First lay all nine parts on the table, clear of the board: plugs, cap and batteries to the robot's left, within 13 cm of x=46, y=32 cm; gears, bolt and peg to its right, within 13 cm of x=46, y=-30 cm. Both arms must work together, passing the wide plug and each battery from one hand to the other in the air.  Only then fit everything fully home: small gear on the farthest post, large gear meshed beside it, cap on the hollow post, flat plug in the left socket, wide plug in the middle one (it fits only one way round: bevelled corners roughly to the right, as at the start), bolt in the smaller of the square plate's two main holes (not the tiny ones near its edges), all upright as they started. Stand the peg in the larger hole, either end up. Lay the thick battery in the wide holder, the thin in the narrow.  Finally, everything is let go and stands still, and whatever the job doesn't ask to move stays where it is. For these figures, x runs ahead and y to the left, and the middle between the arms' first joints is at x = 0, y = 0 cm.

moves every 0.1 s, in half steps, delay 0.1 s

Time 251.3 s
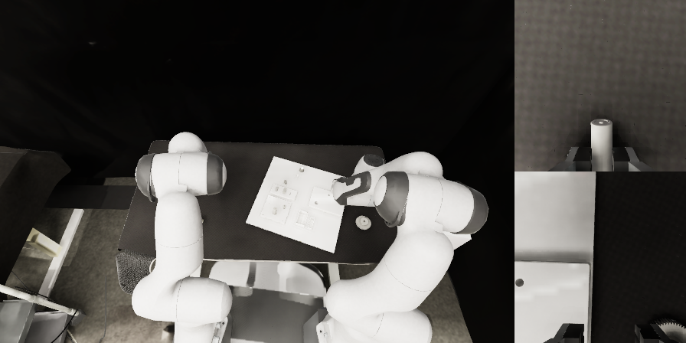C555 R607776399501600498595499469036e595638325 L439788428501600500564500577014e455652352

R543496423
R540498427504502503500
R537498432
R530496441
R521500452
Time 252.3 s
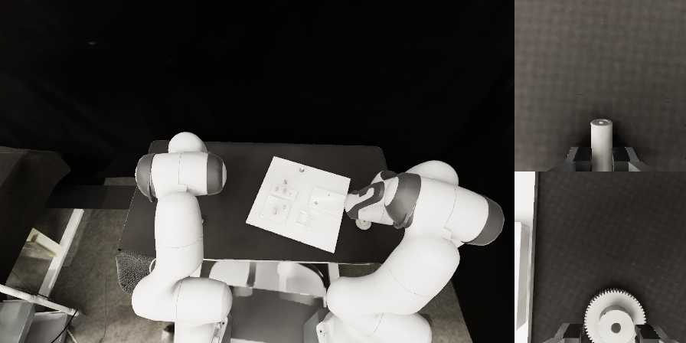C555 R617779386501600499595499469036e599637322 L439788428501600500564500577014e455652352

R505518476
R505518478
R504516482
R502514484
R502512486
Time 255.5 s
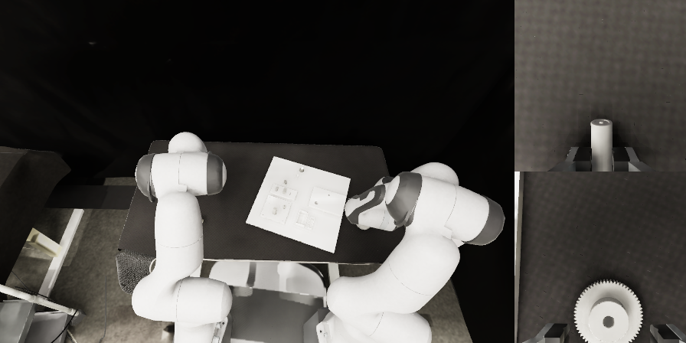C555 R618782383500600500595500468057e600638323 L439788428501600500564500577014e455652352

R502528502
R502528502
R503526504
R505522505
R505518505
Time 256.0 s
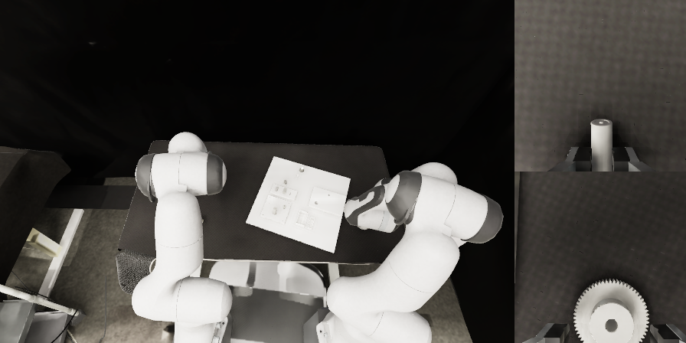C555 R617784383499600500595501468057e601639324 L439788428501600500564500577014e455652352

R505516505
R505514505
R506514503
R506512503
R504508501
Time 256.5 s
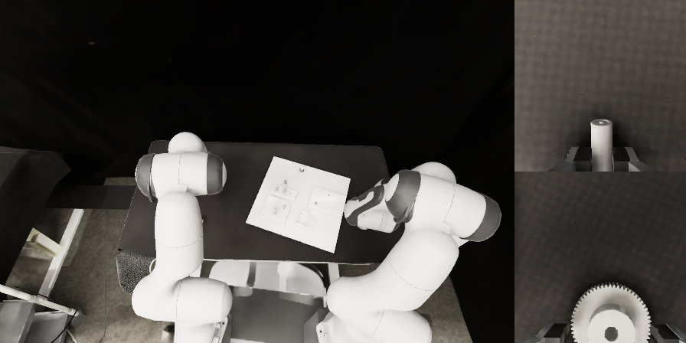C555 R618786383499600500595501468057e601640326 L439788428501600500564500577014e455652352

hold
hold
R500496500
R498494500
R498494500
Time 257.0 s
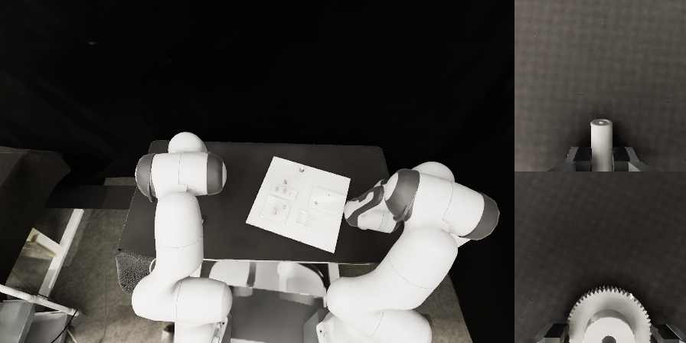C555 R618787383500600500595500470057e602641327 L439788428501600500564500577014e455652352

R498494498
R498494498
R498494498
R498494498
R498494498
R498494498
R498494498
R498494498
R498494498
R498494498
R498496498
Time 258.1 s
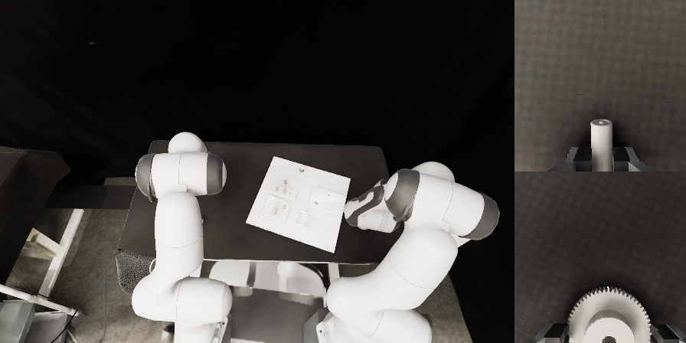C555 R618787383500600500595500469057e602641327 L439788428501600500564500577014e455652352

R498496498
R499498496
R497500496
R497500496
hold
hold
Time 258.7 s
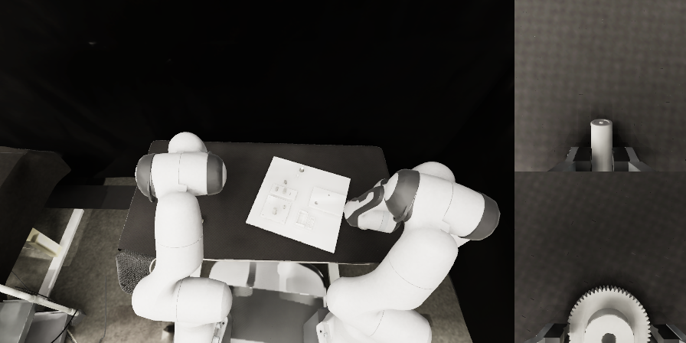C555 R618786383500600500595500469057e601640326 L439788428501600500564500577014e455652352

R500500500500500500460
R500500500500500500460
R500500500500500500460
R500500500500500500468
R500500500500500500468
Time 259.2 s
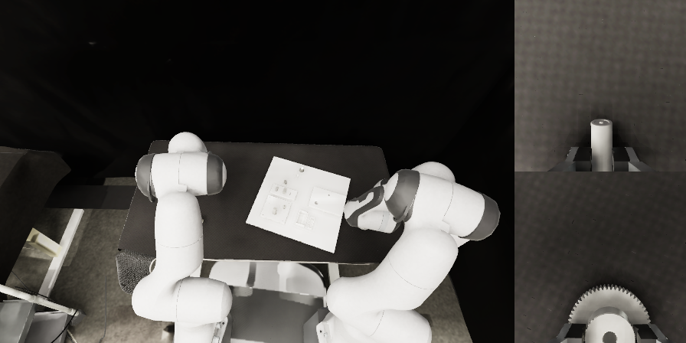C555 R618786383500600500595500469033e601640326 L439788428501600500564500577014e455652352

R500500500500500500468
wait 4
R502478502
R504456503
R483442520
R463436533
R452442542
R438458552
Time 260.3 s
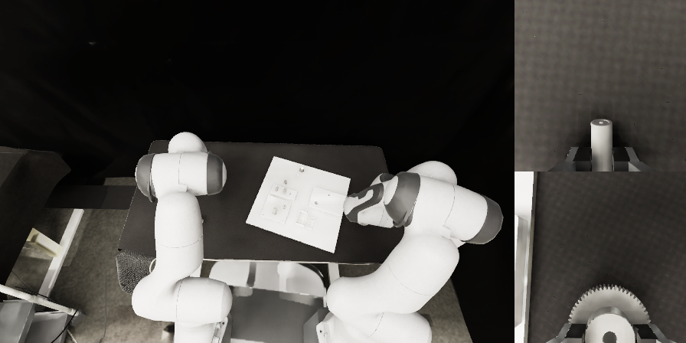C555 R614778387501600500595499470033e598637322 L439788428501600500564500577014e455652352

R433472560500504502490
R428482569
R448492556
R448494560
R445498561497504504490
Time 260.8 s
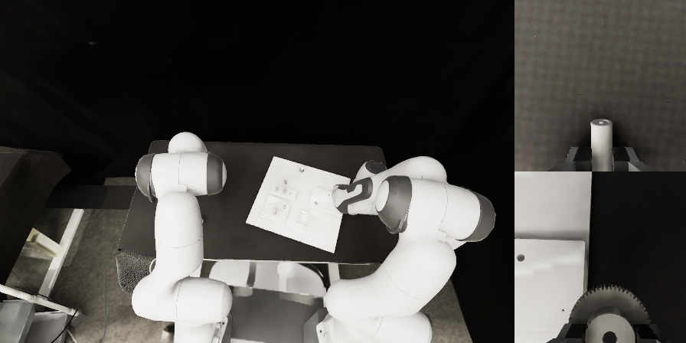C555 R603772395502600501595499469033e592635321 L439788428501600500564500577014e455652352

R436498570497504504490
R448504560497504504490
R443508565497504506490
R442514569497504506490
R433518578497504506490
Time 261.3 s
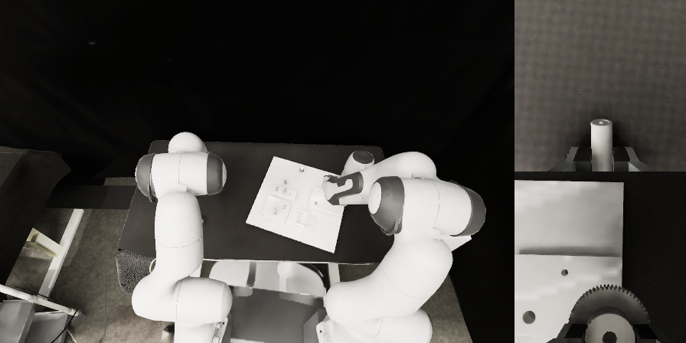C555 R593768404502600501595498468033e589635323 L439788428501600500564500577014e455652352

R447522567497504506490
R442526571497502506490
R440526573497502506490
R431526579495502505490
R445526567495502505490
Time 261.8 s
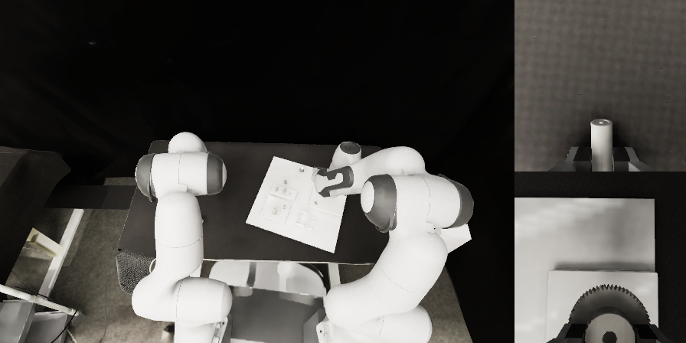C555 R582767413502600502595499468033e586637327 L439788428501600500564500577014e455652352

R440526571495502505490
R438528574497504504490
R431528581497504504490
R444530569
R442532571
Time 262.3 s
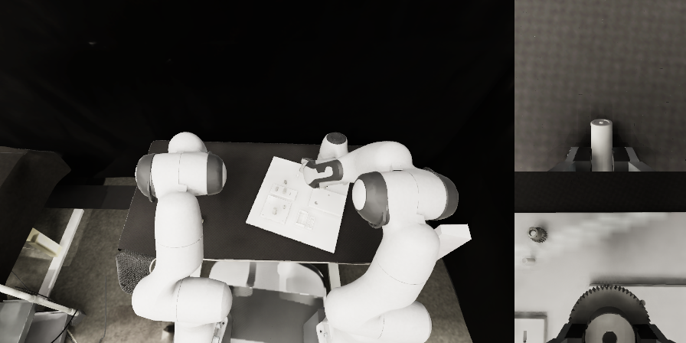C555 R571766423501600502594499466033e583641332 L439788428501600500564500577014e455652352

R440534573
R433534580
R446534569
R444540569
R451546564
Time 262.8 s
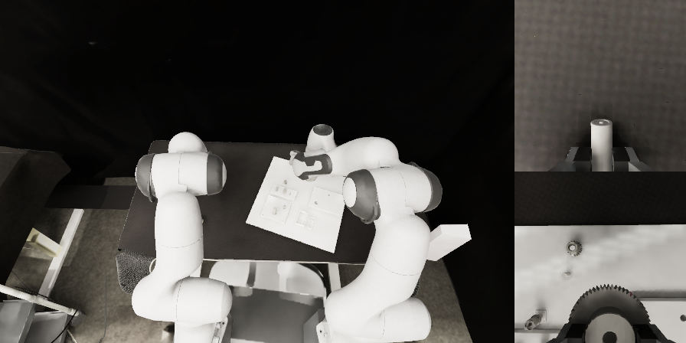C555 R560766432501600501594500466033e579646338 L439788428501600500564500577014e455652352

R453548562
R456548559
R463546553
R474542545
R485546534
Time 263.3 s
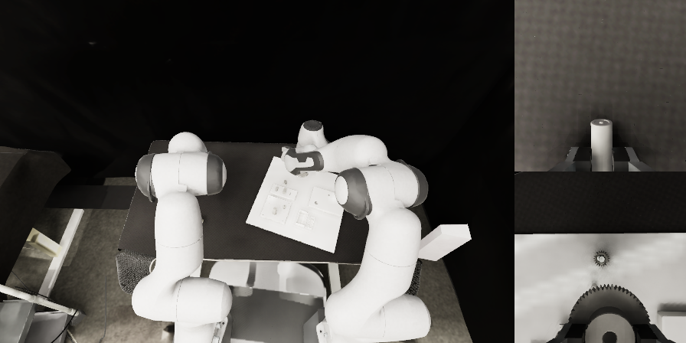C555 R553769439500600501594500466033e577651343 L439788428501600500564500577014e455652352

R493548525
R497550520
R497552520
R497552520
R497552522
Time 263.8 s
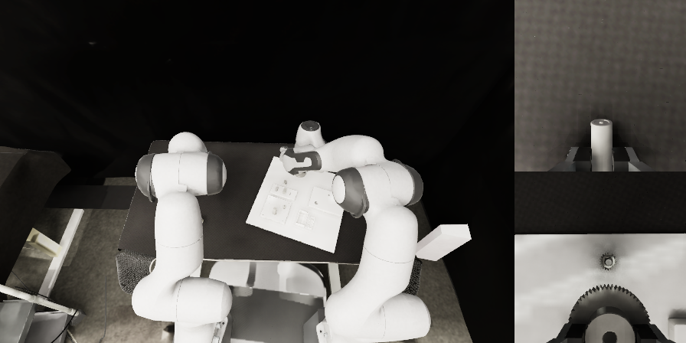C555 R552772439500600500594500466033e577654345 L439788428501600500564500577014e455652352

R497548522
R497542522
R497536522
R497532522
R497532520
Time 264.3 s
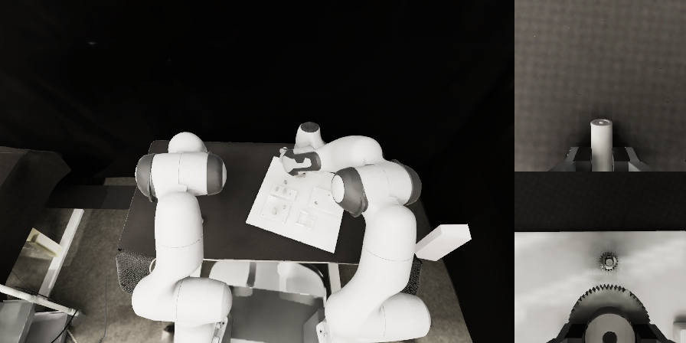C555 R552774440500600499594500466033e577656347 L439788428501600500564500577014e455652352

R498530518
R496526514
R497516508
R499504504
R502494500
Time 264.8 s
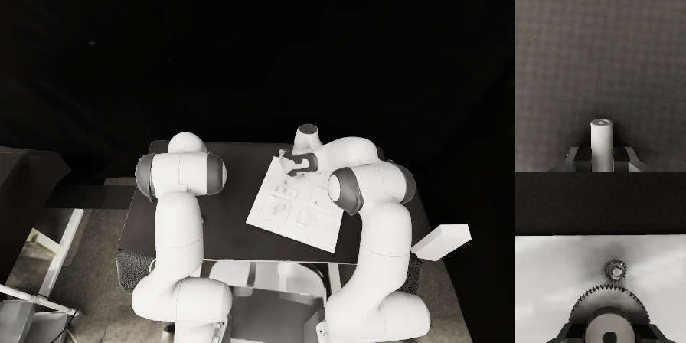C555 R552779442500600500594500466033e576659349 L439788428501600500564500577014e455652352

R502490498
R503490496
R503492492
R501492492
R501492492
R501492492
R501494492
R501494492
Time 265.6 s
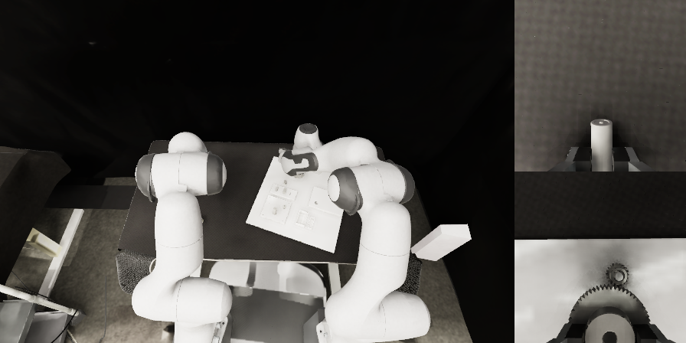C555 R552779443500600501594500466033e576659349 L439788428501600500564500577014e455652352

R501496490
R501498490
R501498492
R503500496
hold
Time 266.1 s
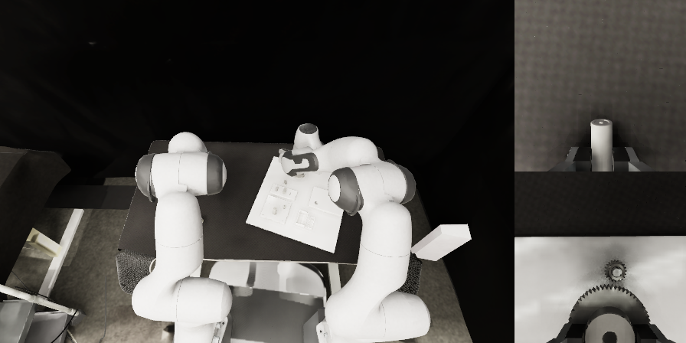C555 R552778442500600500594500466033e576659348 L439788428501600500564500577014e455652352

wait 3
R499506504
R497510506498502502490
R497510506
R497512506
R497512506
R497514506
R497514506
R497516506
R497518506
R497518508
R497520508
R497520508
R497522508
R497522508
R495522507
R495524509
R495522509
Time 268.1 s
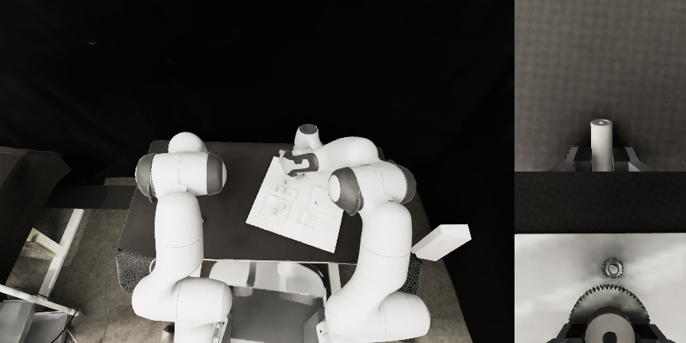C555 R552779441501600499594499466033e576659348 L439788428501600500564500577014e455652352

R495520509
R494516511
R496512514
R496510516
R496508514
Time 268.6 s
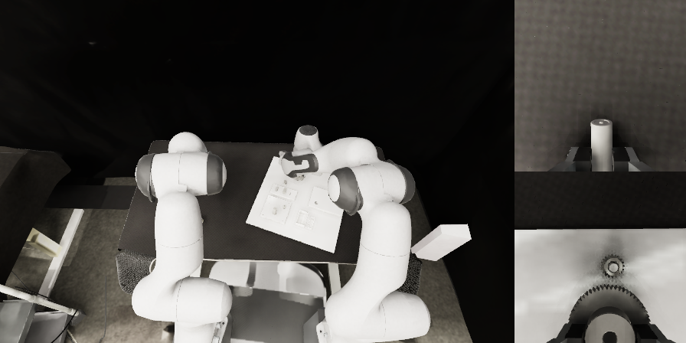C555 R552780441500600499594499466033e576660349 L439788428501600500564500577014e455652352

R496506512
R495506505
R496506501
R496506497
R498504498
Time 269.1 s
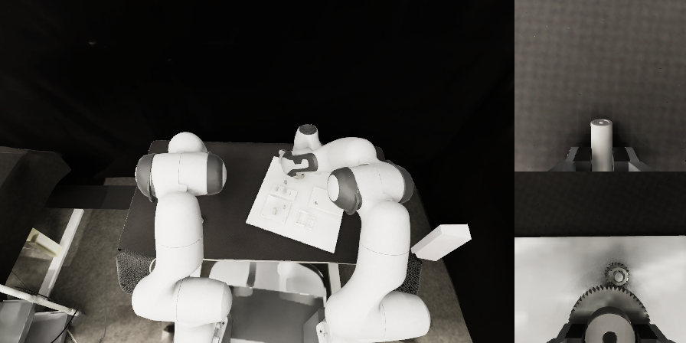C555 R552781443500600499594500465033e576661350 L439788428501600500564500577014e455652352

R498502498
hold
hold
hold
hold
R500500500502498500490
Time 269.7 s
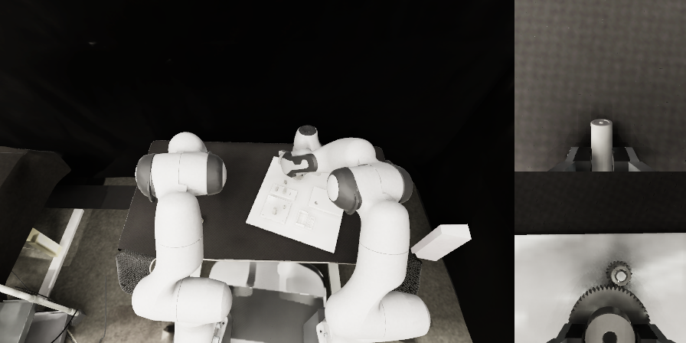C555 R551782442500600499594500465033e576662350 L439788428501600500564500577014e455652352

R500506500502496500490
R500510500500492500490
R500514500500490498490
R502516500500488498490
R502516502500486498490
R502518502500486498490
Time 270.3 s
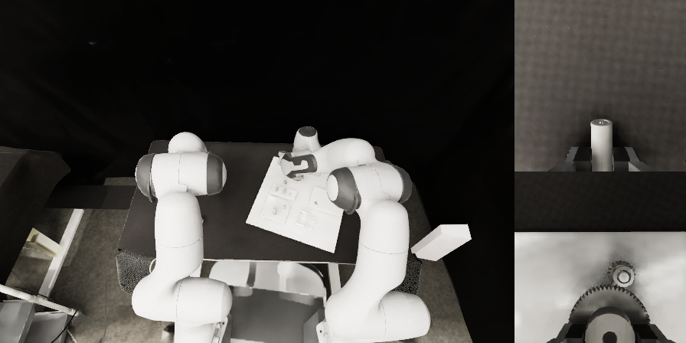C555 R551784442499600499594501467033e576662351 L439788428501600500564500577014e455652352

R501518504500486498490
R501514504502488498490
R502510502502490498490
R502506502502490498490
R502502502500492498490
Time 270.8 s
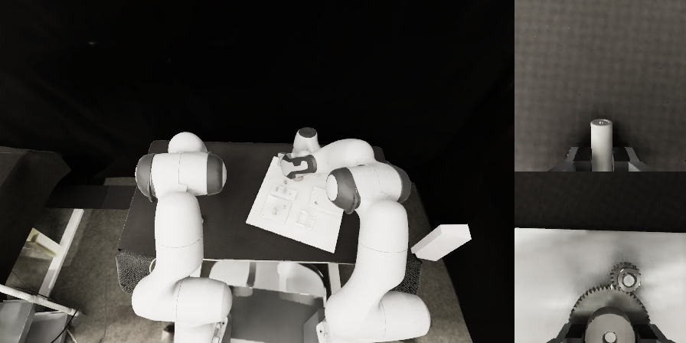C555 R551785443499600499595501470033e576663352 L439788428501600500564500577014e455652352

R502502502500492498490
R502502502500492498490
R502502502500492498490
R502502502500492498490
R502502502500492498490
R502502502500492498490
R502502502500494498490
hold
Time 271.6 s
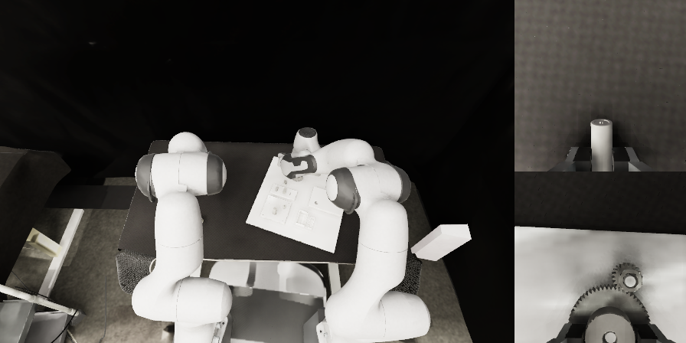C555 R551785443499600499596501472033e576663352 L439788428501600500564500577014e455652352

hold
hold
hold
hold
R502502500500500500521
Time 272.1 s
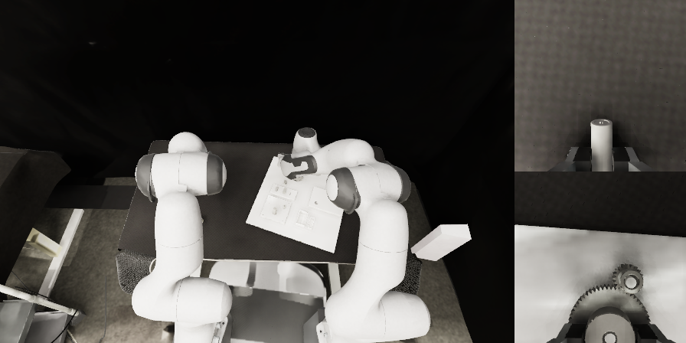C555 R551785443500600500597500474033e576664352 L439788428501600500564500577014e455652352

R502502500500500500521
R502502500500500500521
R500500500500502500505
hold
R498494498
